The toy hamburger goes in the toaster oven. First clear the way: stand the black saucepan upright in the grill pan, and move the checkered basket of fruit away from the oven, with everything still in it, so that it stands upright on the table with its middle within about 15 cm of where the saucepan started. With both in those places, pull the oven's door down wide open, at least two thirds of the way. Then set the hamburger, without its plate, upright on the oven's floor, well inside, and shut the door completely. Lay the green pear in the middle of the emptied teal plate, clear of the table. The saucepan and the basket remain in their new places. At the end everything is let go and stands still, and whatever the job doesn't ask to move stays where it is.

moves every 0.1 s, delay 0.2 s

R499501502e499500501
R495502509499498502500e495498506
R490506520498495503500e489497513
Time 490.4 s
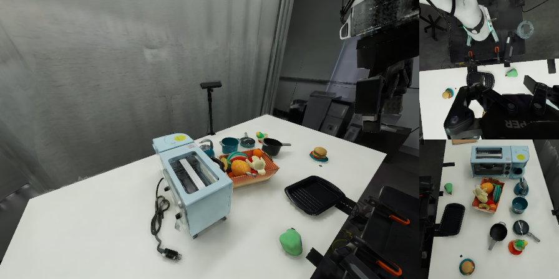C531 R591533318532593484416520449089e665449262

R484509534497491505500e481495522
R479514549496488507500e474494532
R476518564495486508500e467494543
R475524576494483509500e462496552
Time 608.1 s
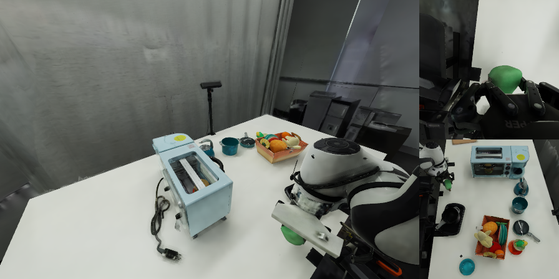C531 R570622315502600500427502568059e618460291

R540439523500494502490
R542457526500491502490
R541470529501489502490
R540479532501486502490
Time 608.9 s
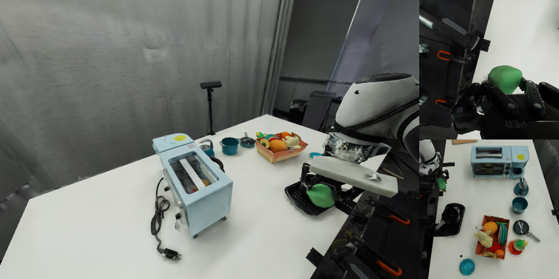C531 R590599327501600498419502558059e656448289

R537501539502488501490
R538503540502488501490
R537505540502488501490
R537506541503488502490
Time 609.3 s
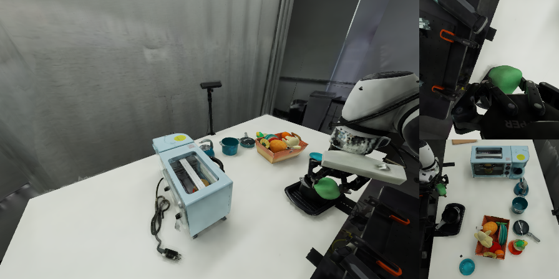C531 R602600336502600497413503548059e660448290

R536507543504488502490
R536509544504488501490
R537511546504488500490
R537512548504488500490
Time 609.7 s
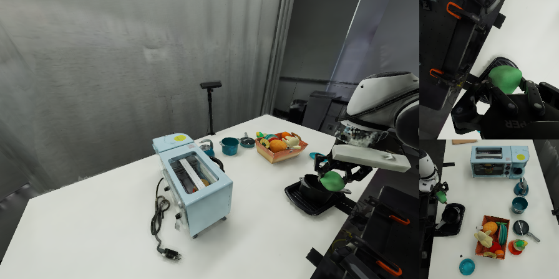C531 R612601345500600496408501540059e662448292

R536512551505488500490
R536512555505489499490
R537512557505489498490
R538512558505489498490
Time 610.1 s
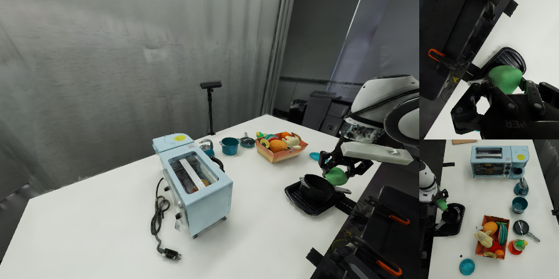C531 R620604352498600496405499531059e659448295

R538513559505488497490
R540513560506488496490
R541513561506488495490
R541514561506488495490
